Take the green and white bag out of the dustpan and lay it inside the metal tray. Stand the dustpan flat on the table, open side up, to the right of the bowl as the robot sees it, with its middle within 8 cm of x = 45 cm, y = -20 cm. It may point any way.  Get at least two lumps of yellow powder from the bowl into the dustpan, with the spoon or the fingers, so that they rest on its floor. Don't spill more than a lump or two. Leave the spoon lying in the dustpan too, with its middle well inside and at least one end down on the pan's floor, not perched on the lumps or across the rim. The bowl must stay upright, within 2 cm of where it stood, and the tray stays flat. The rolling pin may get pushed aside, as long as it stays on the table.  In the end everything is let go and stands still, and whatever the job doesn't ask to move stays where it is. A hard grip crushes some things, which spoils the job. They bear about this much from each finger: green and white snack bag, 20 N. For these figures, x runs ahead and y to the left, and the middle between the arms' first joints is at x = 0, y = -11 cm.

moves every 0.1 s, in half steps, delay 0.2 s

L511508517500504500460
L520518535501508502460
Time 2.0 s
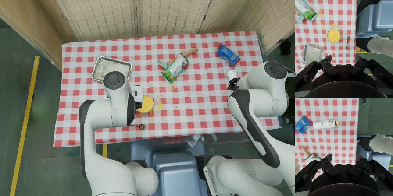C573 R600719315499600501506501400085e607635196 L475721305501600499507499400085e483635188

L534530557500512503463
L545540571498516504472
L551546582495518504481
L539538566494514502490
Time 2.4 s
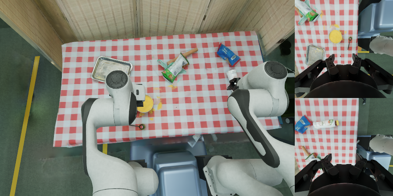C573 R600719315499600501506501400085e607635196 L477722309500600501504501400059e483634191

L538540569494514502500
L540540575497514502500
L546542583498518504500
L537536565497514502500
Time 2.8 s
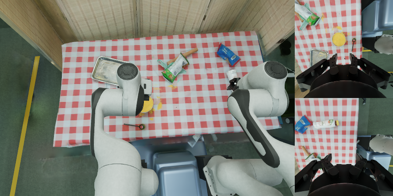C573 R600719315499600501506501400085e607635196 L483727318498600501497501400044e482630203

L537538567495516504500
L536540573496516505500
L539544583499520506500
L533538568498516504500
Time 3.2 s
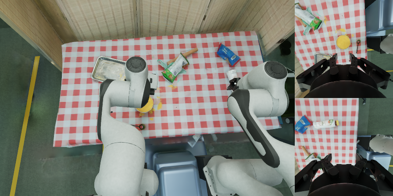C573 R600719315499600501506501400085e607635196 L489732327497600502491502400044e482628214

L537542570496516505500
L537542575496516505500
L542546584498518507500
L535538569498516504500
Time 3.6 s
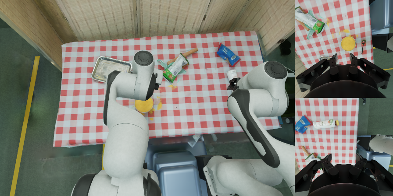C573 R600719315499600501506501400085e607635196 L494736337496600503484502401044e483627226

L538542572498516504500
L539544576498516504500
L542548584499518506500
L535542569498514504500
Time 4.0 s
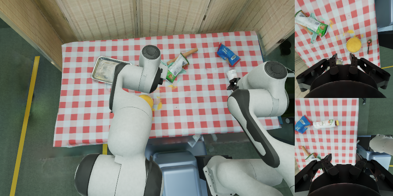C573 R600719315499600501506501400085e607635196 L500740346494600504477502403044e484628237

L538544572498514504500
L542546577499516506500
L546548586499518506500
L538542569498514504500
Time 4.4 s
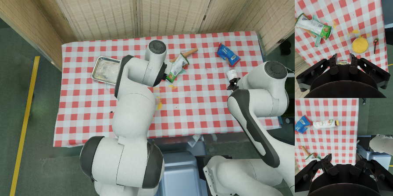C573 R600719315499600501506501400085e607635196 L505745355492600504470502405044e485631248

L539544573498514504500
L540546578499514506500
L544548587499516506500
L537542570499514506500
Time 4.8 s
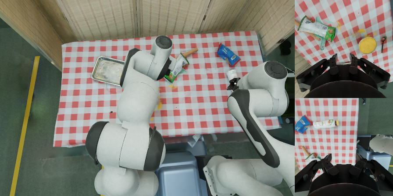C573 R600719315499600501506501400085e607635196 L510749364491599505463502407044e486635258

L538548572498514504500
L539550573499516506500
L544554583499518506500
L534546567498514504500
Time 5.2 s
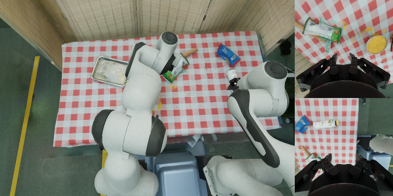C573 R600719315499600501506501400085e607635196 L515754374490599507457502410044e488640267

L533550566498514504500
L528552559498514507500
L526550556498514507500
L525548552498514507500
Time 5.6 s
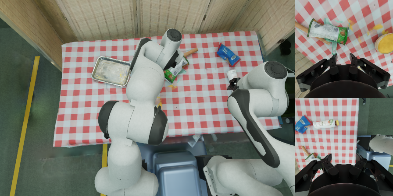C573 R600719315499600501506501400085e607635196 L521759382489599509452503412044e490647276

L520544545496512505500
L513534536496510505500
L508530529496508505500
L504526525498506507500
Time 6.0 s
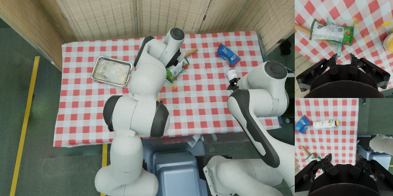C573 R600719315499600501506501400085e607635196 L525765388489599510447503415044e492652281

L504526522498506507500
L505526519498506507500
L505526519498506507500
L503526518496506505500
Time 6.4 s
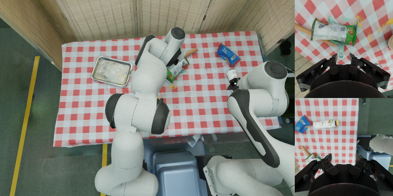C573 R600719315499600501506501400085e607635196 L526767391489599511445503416044e492655284

L502522516496506505500
L500518513496504505500
L499516508496504505500
L498514507496504505500
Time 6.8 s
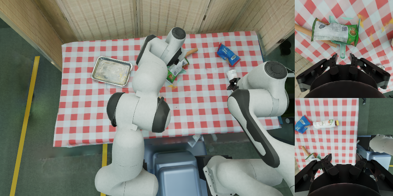C573 R600719315499600501506501400085e607635196 L527769393489599511444503417044e493657286

L496512505496504505500
L495512504496504505500
L498510504496502505500
L500508503
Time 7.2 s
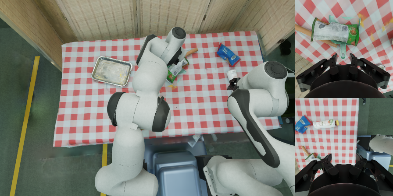C573 R600719315499600501506501400085e607635196 L527769393488599510443502418044e493658286

L500504503
hold
hold
hold
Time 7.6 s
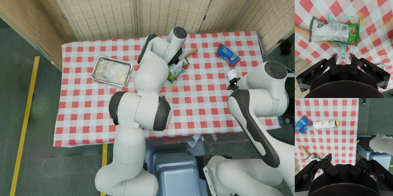C573 R600719315499600501506501400085e607635196 L527771394487599509443500418044e494660287

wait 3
L497514500500502500500
L494528502
L489552509500506500500
L487572513502508499500
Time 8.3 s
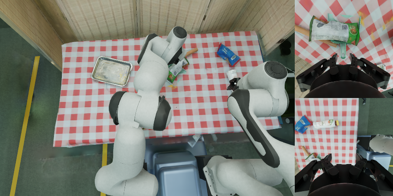C573 R600719315499600501506501400085e607635196 L526771394486599509442499418044e494660288

L491570517503506498500
L495562519505504496500
L499548518505502496500
L501538517
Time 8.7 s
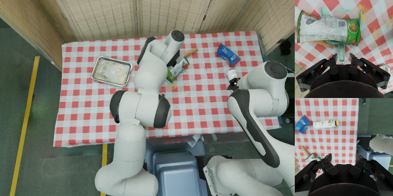C573 R600719315499600501506501400085e607635196 L524780394485599508440497420044e494664290

L502524516
L504514515
L504506512
L504502512
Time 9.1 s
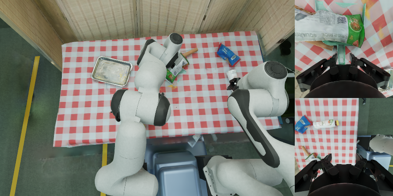C573 R600719315499600501506501400085e607635196 L523785395485599508440497420044e495667292

L504502512505500496460
L502502509503500498460
L501504504502500499460
L500504503502500499468
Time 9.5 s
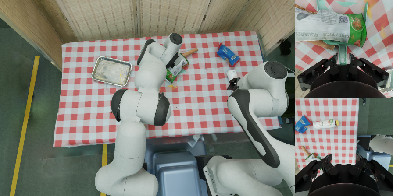C573 R600719315499600501506501400085e607635196 L524785396486599509440499420036e495667292

L500504500499500498474
L500504500499500498474
L500504500499500498474
hold
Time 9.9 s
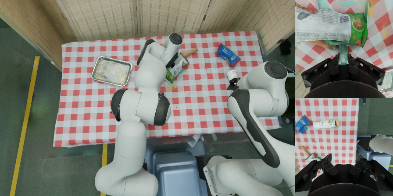C573 R600719315499600501506501400085e607635196 L524785396486599510440500420026e494667292

hold
hold
hold
L502486499
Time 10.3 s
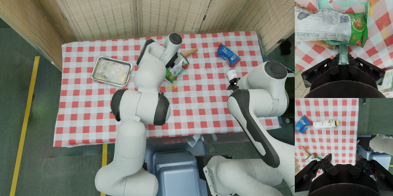C573 R600719315499600501506501400085e607635196 L524785397486599510440500420026e494667293

L502470499
L502436499
L502404496
L501394492
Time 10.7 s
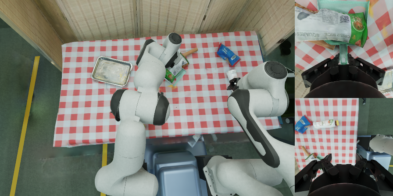C573 R600719315499600501506501400085e607635196 L524785397487599510439500420026e494667292

L501396484
L501422479
L502448476
L503470475
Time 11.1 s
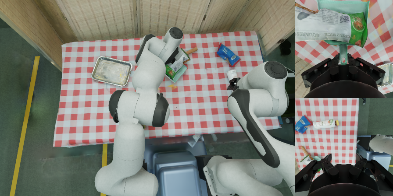C573 R600719315499600501506501400085e607635196 L524774399487598512439502421026e493664291

L502480473
L501482479
L499484483
L499486488
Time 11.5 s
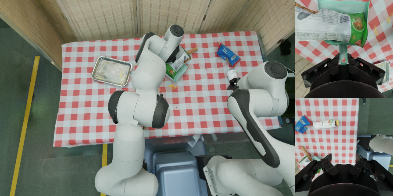C573 R600719315499600501506501400085e607635196 L524771398487599510439500420026e493662289

L498492491
L499498496
hold
L500504503
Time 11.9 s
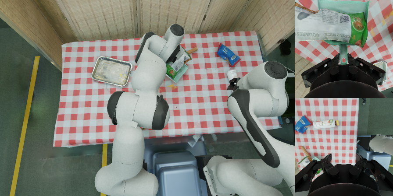C573 R600719315499600501506501400085e607635196 L524769396487599509440500420026e493660288

L501504504
L501502504
L502502506
L502502506
L502502506
L502502506
L502502506
L480502513503508500490
L457504520503516500490
L429504529503524500490
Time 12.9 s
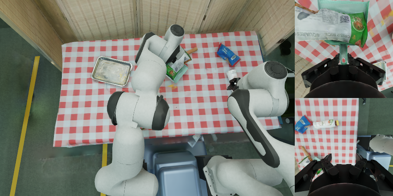C573 R600719315499600501506501400085e607635196 L524769396487599509439499421026e492660288

L412506533502530499490
L402508533502534499490
L427508523502526499490
L434508523500528497490
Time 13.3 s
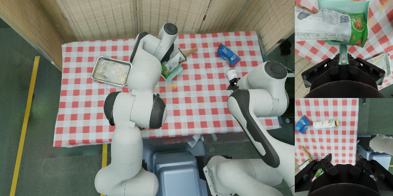C573 R600719315499600501506501400085e607635196 L514769400487599511431499428026e489660288

L438510525500532497490
L431510528500536497490
L444510526500526497490
L438510528500528497490
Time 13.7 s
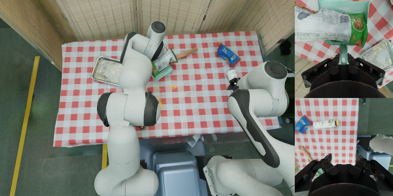C573 R600719315499600501506501400085e607635196 L502769403488599513421499439026e484660289

L436508532502530496490
L428508538502534496490
L443506534502526496490
L438508538502528496490
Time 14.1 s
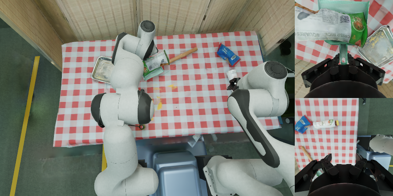C573 R600719315499600501506501400085e607635196 L491769405490599513413498451026e478661289

L438508541502530496490
L429508545502534496490
L444508538502526496490
L438508541501526494490
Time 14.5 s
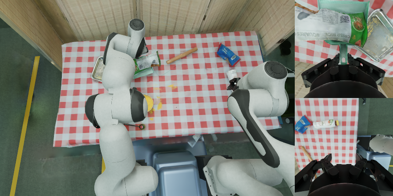C573 R600719315499600501506501400085e607635196 L479769409492599515407498464026e473663290

L435508540501530494490
L427508543501534494490
L441508535499526496490
L436508535499526496490
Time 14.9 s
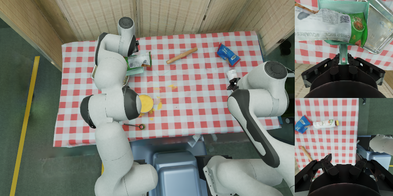C573 R600719315499600501506501400085e607635196 L469770413494598516403498478026e467666292

L433508537498528494490
L425506540498532494490
L438506535498526494490
L434512536502524496490
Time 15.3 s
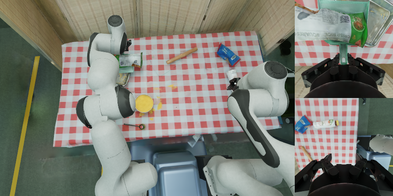C573 R600719315499600501506501400085e607635196 L458770417497599517400498492026e462671293

L431518535504526495490
L433518534506524495490
L438522525515516493490
L446524519524510492490
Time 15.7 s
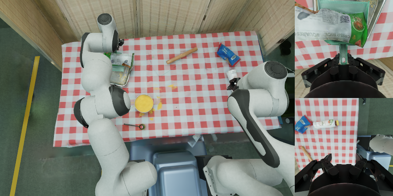C573 R600719315499600501506501400085e607635196 L447771420499598518400498505026e457676295

L467512510529506492490
L486500495531504491490
L501484484529502492490
L508470474531502494490
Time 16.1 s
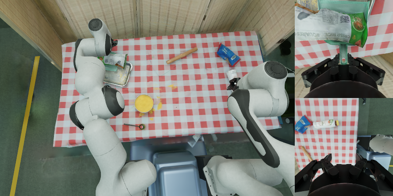C573 R600719315499600501506501400085e607635196 L438774424501596529400499510026e451679294

L510458464529502495490
L510454457529502495490
L507452454528504496490e462440444
L507454454528504496490e462446444
